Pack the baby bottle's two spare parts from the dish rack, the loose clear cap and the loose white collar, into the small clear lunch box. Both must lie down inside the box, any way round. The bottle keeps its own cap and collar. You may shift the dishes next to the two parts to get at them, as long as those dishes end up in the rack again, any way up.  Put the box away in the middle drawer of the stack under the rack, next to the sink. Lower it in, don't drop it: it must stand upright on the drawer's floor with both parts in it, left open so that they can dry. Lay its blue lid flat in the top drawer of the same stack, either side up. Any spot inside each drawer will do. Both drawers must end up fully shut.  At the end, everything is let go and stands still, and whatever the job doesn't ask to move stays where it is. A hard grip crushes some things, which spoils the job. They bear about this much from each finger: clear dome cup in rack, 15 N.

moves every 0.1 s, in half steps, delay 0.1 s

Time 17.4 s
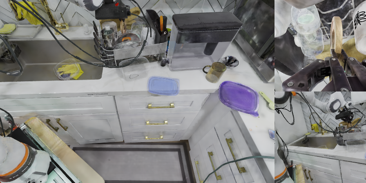C552 R482597445525585546404517521011e407522315

R484514488494500475490
R485512489497500482490
R487512490500500488490
R490512489501498491490
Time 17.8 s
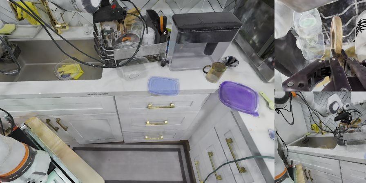C552 R481601444531585543405525520011e406522316

R493510492502498492490
R492506493501498494490
R490502497501498494490
R489498498501498494490
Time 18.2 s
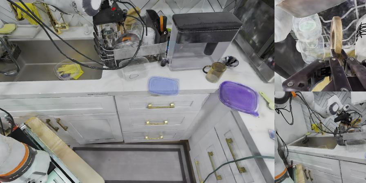C552 R481602443532585542405525520011e406522316

R489498498501498494490
R489498498501498494514
R490498497501498494512
R490498497503498495512
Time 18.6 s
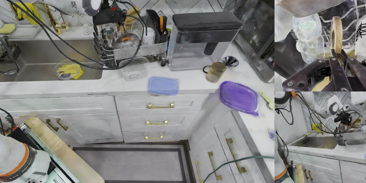C552 R481602444533584543406526520019e405522316

R491496495
R495496493
R500494493
R500496496
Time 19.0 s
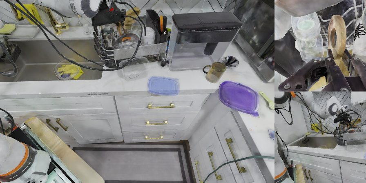C552 R480602443534583544406528520023e405522315

hold
hold
hold
hold
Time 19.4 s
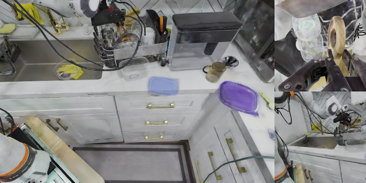C552 R480602443534583544406528520023e404521314

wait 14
R501498503
hold
R492474490
R481450477
R489444468503510511500
R496444456505520524500
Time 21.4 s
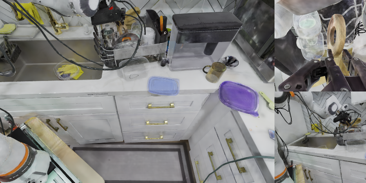C552 R480598443534583545406528521023e404521313

R508456451509530536500
R517466455511534541500
R522474458512536544500
R521478464512536547500
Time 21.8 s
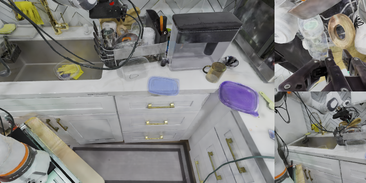C552 R483593438527585545407511536023e404519310

R519478467512536547500
R520478470512536547500
R520480470512536544500
R521482468512538544500
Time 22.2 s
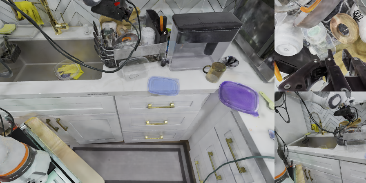C552 R488590434518587547415490552023e405519309

R522490466508542542500
R521494464505544540500
R519498463501546538500
R519500463499548537500
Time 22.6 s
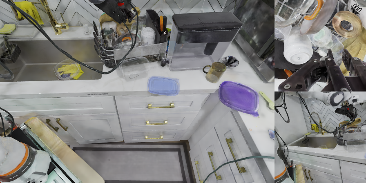C552 R492588428513588546431474568023e407519308

R519502463499548537500
R522502462499548537500
R522502462499548537507
R522502462499548537507
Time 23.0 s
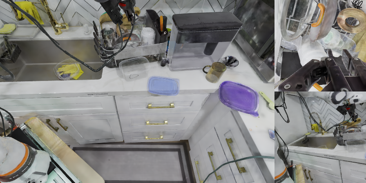C552 R496589423511590543454466582023e408520308

R521500464500548535509
R521500464500548535505
R521500464499550537505
R521500464499550537500
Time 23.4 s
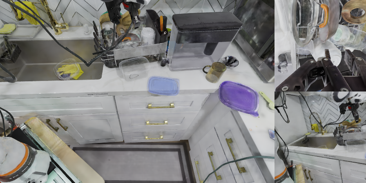C552 R501589417508591540480462590032e409520308

R523500465499550537505
R523500465499548537500
R520502470499548534505
R520504474499550534500
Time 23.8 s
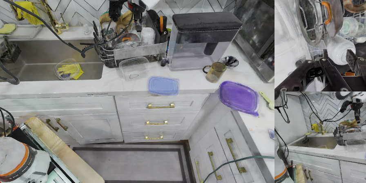C552 R505590411504592538508462592038e411521308

R517508482496550530505
R515512490495552529500
R516514493493552528500
R515516495491552527500
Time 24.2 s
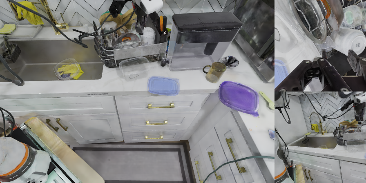C552 R509591409503594535535466587043e414522310

R517516494489552526500
R518516492489552523500
R519516491487552522500
R519518491487554522500
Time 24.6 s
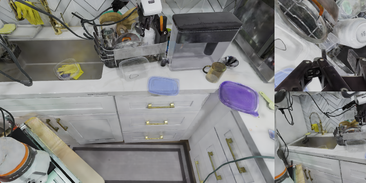C552 R512594408501595532560474576043e417525313

R519516491486554524500
R518516492484552523500
R518516492485552521500
R519516495485552521500
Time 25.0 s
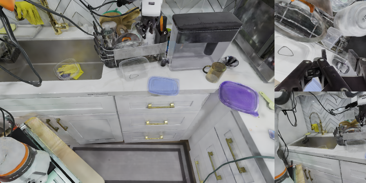C552 R515597407498596527579485559043e420528316

R513518501484550519500
R509518505485546514500
R504516509485540510500
R500514512484534507500
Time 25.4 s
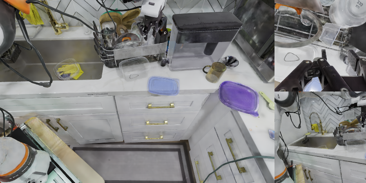C552 R517600407497598522592494540043e423532320

R498512511484530507500
R498512508487530506500
R499512506487528506500
R499508502490520506500
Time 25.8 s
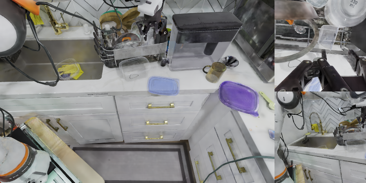C552 R517603410498599517596498526043e424536324

R499502497491514504500
R499496495494508503500
R497494494496504502500
R494494494
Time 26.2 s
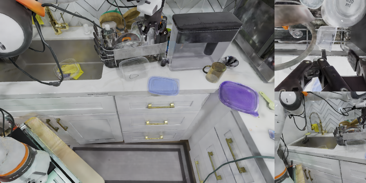C552 R518604410498599515598499522043e425537325

R492494493
R492496493
R495498497
R496500500
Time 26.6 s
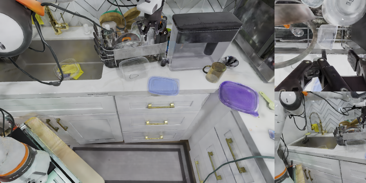C552 R518603409497599514598500521043e425537325

hold
hold
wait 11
R497508512492514498500
R494518522483526497500
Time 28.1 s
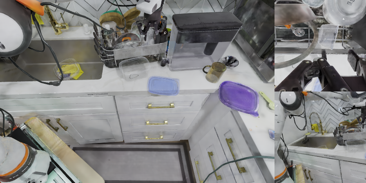C552 R517603409497599513598500520043e425538326

R493526533478536494500
R497532537473540491500
R503540530477530491500
R509544519483518493500
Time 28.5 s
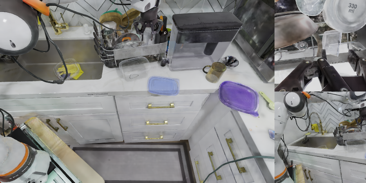C552 R513608415499600505600501502043e425542331

R515532506488508493500
R516524496492504493500
R516518493494502494500
R515508495497502494500
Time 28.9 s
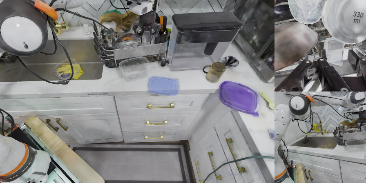C552 R513613416499600502600501499043e426546334

R513506494497500494500
R518506497496500491500
R524504498496500486500
R529504498496500484500
R531502499497500482500
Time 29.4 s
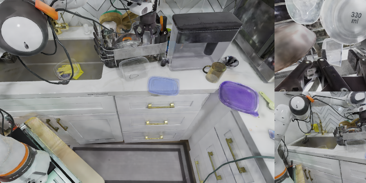C552 R515614416501600501600499499043e425546334

R524502498497500485500
R518500497497500489500
R512500495498500492500
R510500494497500494500
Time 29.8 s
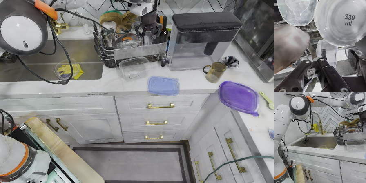C552 R517614417505600501600495499043e425546335

R506500494497500501500
R500502493499500506500
R492502493497500512500
R488502493499500518500
R493498500502500517500
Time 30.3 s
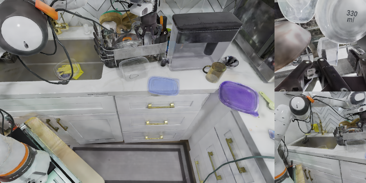C552 R516614415502600499600498498043e426547335

R494500503502500513500
R497502505501498510500
R496502507503498506500
R496502507503498506500
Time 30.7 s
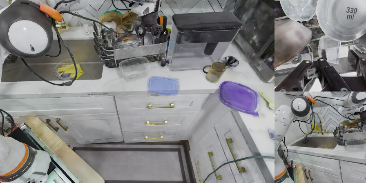C552 R516614415499600499600501498043e428549335

R496500507503498506500
R497500505503498506500
R500500504
hold
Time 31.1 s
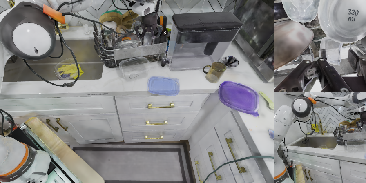C552 R515614415496600500600504498043e429550335

hold
hold
hold
hold
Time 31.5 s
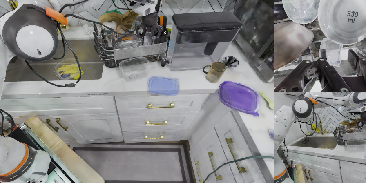C552 R515614416496600500600504498043e430551335

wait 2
R497504498499498502500
R494510499499496506500
R494510499499496506500
R497508498
R493504496
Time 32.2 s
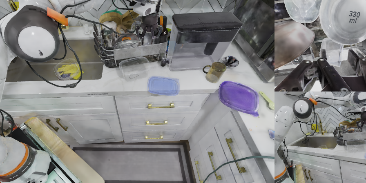C552 R515615416494600500600506500043e430551335

R491500492
R487496490
R485494486500500504500
R481490484
R479486481
R475484479499500506500
R475482476499500506500
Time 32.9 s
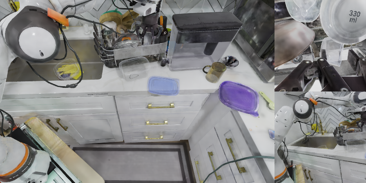C552 R515614415494600500600506501043e430551335

R475486479
R481490482
R485494489
R490496497
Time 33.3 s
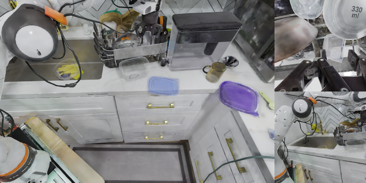C552 R514612414493600500600507501043e430550334

R488502500
R489506503
R489512507
R489516510500502504500
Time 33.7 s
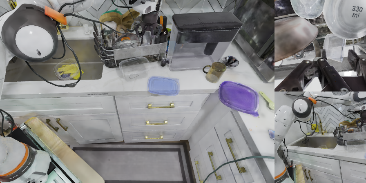C552 R514612414493600500600507501043e430550334

R489516510
R489516507
R490514506
R489512503
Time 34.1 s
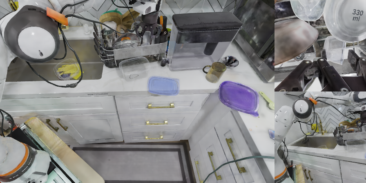C552 R514613415492600500600508501043e430551335

R490510501
R490510501
R490510501
R490508501
R489508498
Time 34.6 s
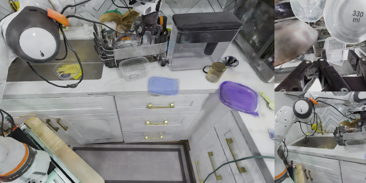C552 R514614416492600501600508501043e431552335

R489506498
R492506498
R492506498
R492506498
R492504498
R492504498
R492504498
R492504498
R492504498
R492504498
R492504498
R496506495
R500508496498500499500
R501516494
R502522492499500497500
R502522492
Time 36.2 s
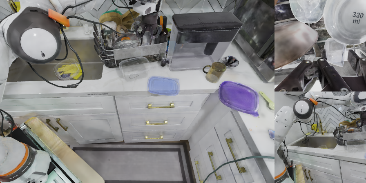C552 R513614416492600501600508500043e431552335

R501520491
R503514490499500490500
R507508492497500485500
R512504491497498477500
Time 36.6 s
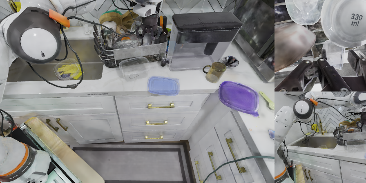C552 R514616417493600502600507500043e430551335

R519500488496498472500
R520494482496500475500
R518494478497500482500
R507494476497500494500
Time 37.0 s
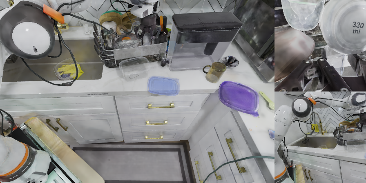C552 R515617419500600502600500500043e427549335

R501496478496500502500
R500496479
R502496480
R503496488
